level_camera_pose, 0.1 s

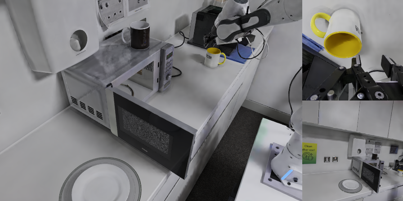R 347 594 1207, -14 88 45, -96 0 -30, 41. Camera 745, 1 65 76, 100 -2 0
R587649552486588545404500470041

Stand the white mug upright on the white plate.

R589650554488589545404501473042
